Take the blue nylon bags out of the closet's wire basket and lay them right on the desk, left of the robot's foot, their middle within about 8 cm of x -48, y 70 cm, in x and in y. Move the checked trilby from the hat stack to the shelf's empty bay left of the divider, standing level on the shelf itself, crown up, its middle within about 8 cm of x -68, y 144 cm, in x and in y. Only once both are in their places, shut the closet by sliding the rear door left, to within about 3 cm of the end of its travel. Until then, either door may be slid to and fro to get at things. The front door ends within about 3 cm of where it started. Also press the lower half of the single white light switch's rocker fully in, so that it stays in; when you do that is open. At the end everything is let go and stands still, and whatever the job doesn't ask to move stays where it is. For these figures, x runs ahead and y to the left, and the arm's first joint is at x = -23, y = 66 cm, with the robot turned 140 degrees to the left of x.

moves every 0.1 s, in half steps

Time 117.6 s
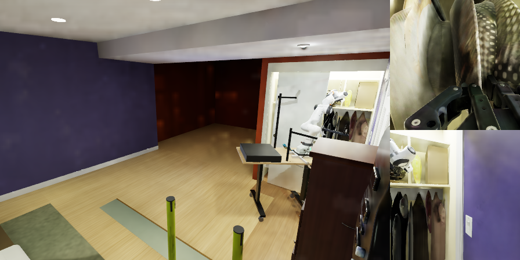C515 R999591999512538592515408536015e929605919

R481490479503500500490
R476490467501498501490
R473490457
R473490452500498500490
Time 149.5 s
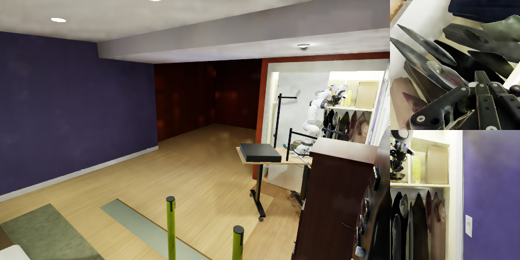C515 R999603983504585552490448585000e901588901

R569456586528508499500
R561464596537504502500
R558464604545504506500
R547470592541502504500
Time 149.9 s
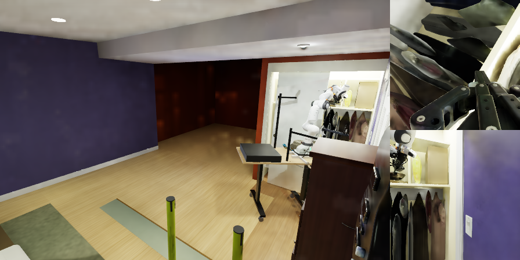C515 R999599993506577564494437577000e907590903

R547474592542504505500
R546474591544504504500
R543474588542504505500
R533484567532502503500
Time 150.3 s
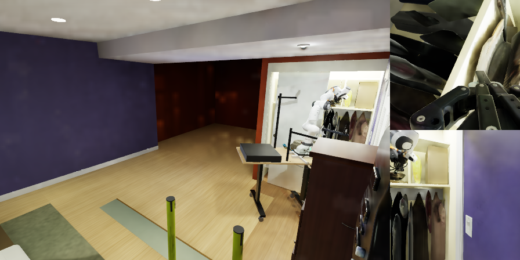C515 R999596999507565576498424565000e911591904

R528488558528500502500
R527488554527500500500
R525488553526500499500
R524490548523500499500
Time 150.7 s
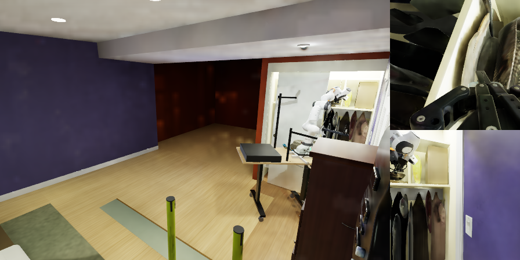C515 R999594999507558581500419558000e913592904

R521494545521500500500
R520494541520500498500
R519496539520500498500
R520496538520500498500
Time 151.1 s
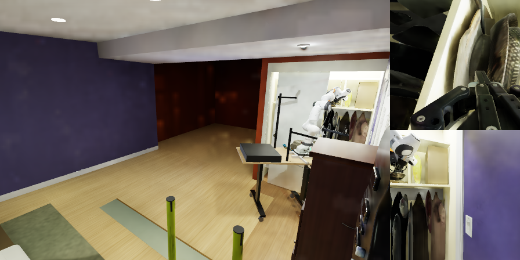C515 R999593999508553584502415553000e914592905

R518498535517500498500
R515500529514498498500
R513500526511498498500
R511500522510498496500
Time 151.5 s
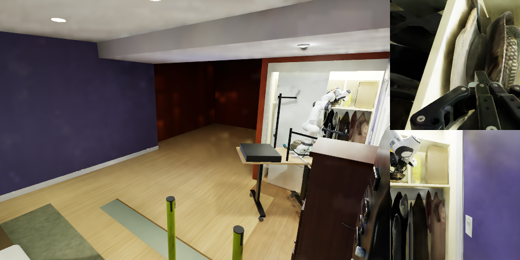C515 R999593999508551586502414551000e915593905

R511498522510500496500
R511498522509500498500
R510500520509498498500
R509502516507498499500
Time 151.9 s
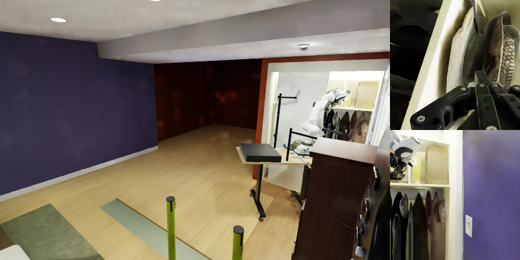C515 R999593999508549587501413549000e915593905

R509504510
R508502503
R503498500
R500494497
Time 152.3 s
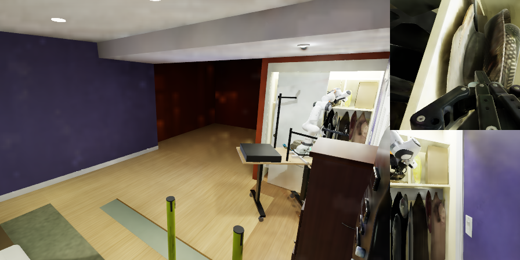C515 R999594999508547588501412547000e916594906

R499492499
R499494499
R499494499
R499498499
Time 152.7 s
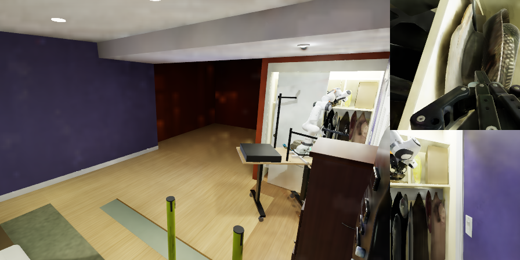C515 R999593999508547588501412547000e916594906

R499498499
R497500500
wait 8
R509498522
R519494545
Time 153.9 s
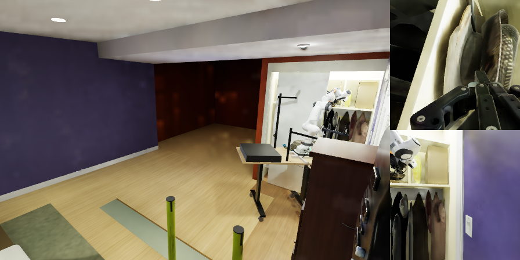C515 R999592999508547588501412547000e917594907

R530492567
R542492580
R543494563
R546498561
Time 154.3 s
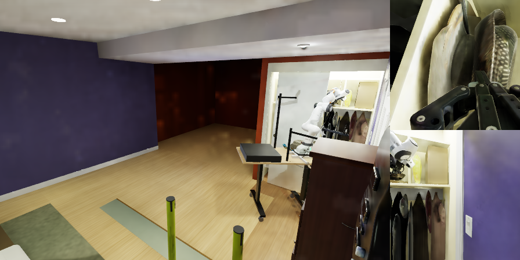C515 R999592999506548587501412548000e923599911

R545502554
R540500545
R533508540
R528512531
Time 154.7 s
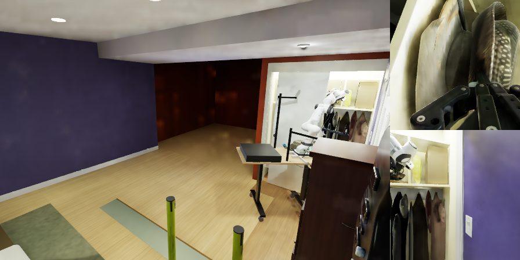C515 R999593999506548588501412548000e929604916

R525514526
R524508518
R522508513502504496500
R521510508502504496500
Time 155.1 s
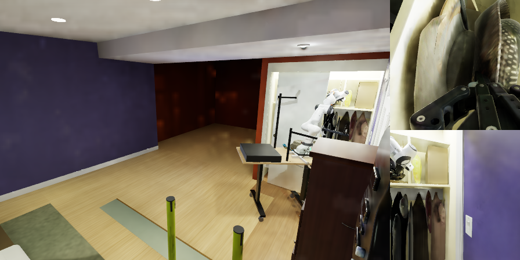C515 R999595999505548588501412548000e931606917

R518510505502504496500
R517514504502504496500
R514518504502504496500
R514518504502504496500
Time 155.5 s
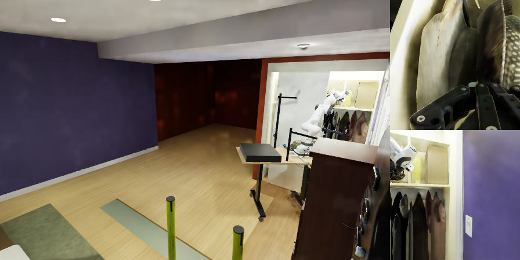C515 R999597999506548588502412548000e931606917

R511516503
R508510503
R507508502
R505508503
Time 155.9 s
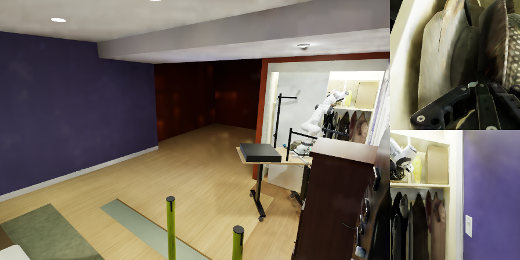C515 R999597999507548588503412548000e931606917

R505508503
R504508502
R500506500
R497504497
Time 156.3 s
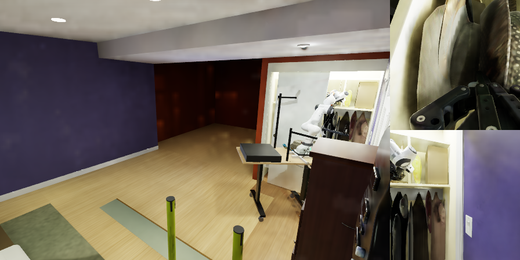C515 R999598999508547588501412547000e931606917

R496502496
R496500496
R496500496
R496500496
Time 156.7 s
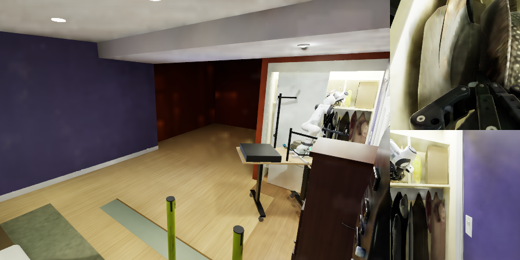C515 R999598999508547588501412547000e930605917

R497500497
hold
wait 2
R498500494
R496500490
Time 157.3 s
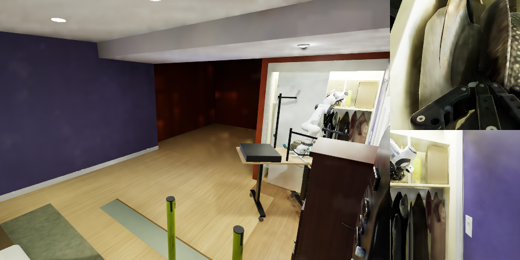C515 R999598999508547588501412547000e930605916

R494500484
R491500481
R491502484
R491502484
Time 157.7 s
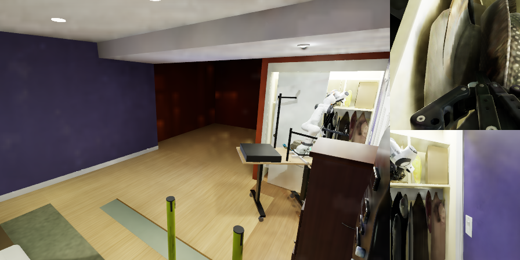C515 R999598999508547588501412547000e929603915

R491502484
R492502485
R492502485
R492502485
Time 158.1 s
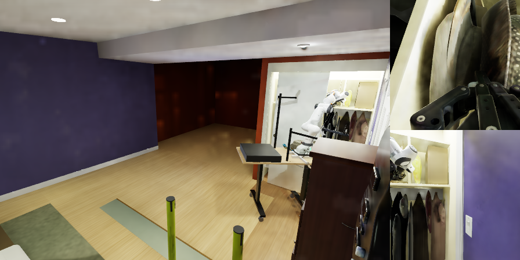C515 R999598999508547588501412547000e927601913

R494502490
R496502493
R499500496
hold
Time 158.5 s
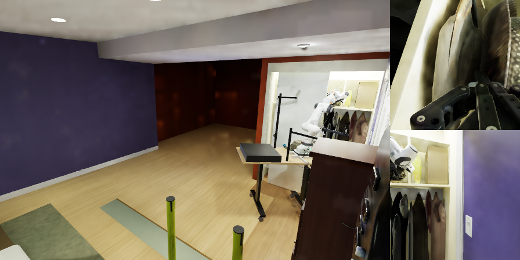C515 R999598999508547588501412547000e926600913

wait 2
R499490499
R497478497
R491472484
R488466471
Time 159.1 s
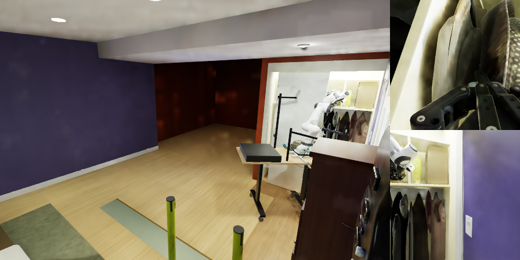C515 R999597999508547588501412547000e925600912

R481470445
R475474426
R471482410
R469488402
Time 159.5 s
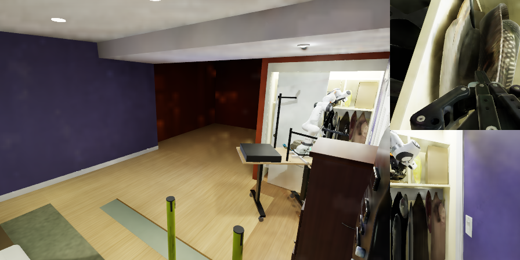C515 R999594999508546588501411546000e920596907

R472492420
R475498421
R476500419501500501500
R480500411
